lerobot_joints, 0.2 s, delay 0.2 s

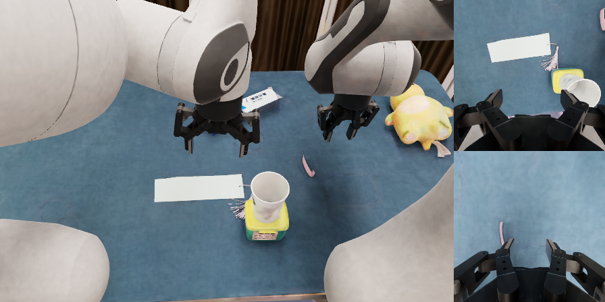R joints 7 2 -10 -148 0 149 -58, 443 -278 105, -1 -1 -100, 16 -99 0, 47. L joints -4 -33 -38 -154 -22 124 -66, 279 8 226, 0 2 -100, -5 -100 -2, 85. Camera -171 -2 747, 65 -1 -76, 1 -100 3
{"right_j1.pos": 6.7, "right_j2.pos": 1.9, "right_j3.pos": -10.0, "right_j4.pos": -147.7, "right_j5.pos": 0.1, "right_j6.pos": 149.1, "right_j7.pos": -57.6, "right_grip.pos": 55, "left_j1.pos": -4.1, "left_j2.pos": -32.7, "left_j3.pos": -37.5, "left_j4.pos": -154.0, "left_j5.pos": -21.9, "left_j6.pos": 124.1, "left_j7.pos": -66.1, "left_grip.pos": 100}

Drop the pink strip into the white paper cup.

{"right_j1.pos": 9.1, "right_j2.pos": 9.8, "right_j3.pos": -8.3, "right_j4.pos": -137.9, "right_j5.pos": -0.1, "right_j6.pos": 137.4, "right_j7.pos": -52.9, "right_grip.pos": 55, "left_j1.pos": -4.3, "left_j2.pos": -41.1, "left_j3.pos": -28.0, "left_j4.pos": -159.2, "left_j5.pos": -20.7, "left_j6.pos": 119.5, "left_j7.pos": -56.4, "left_grip.pos": 100}
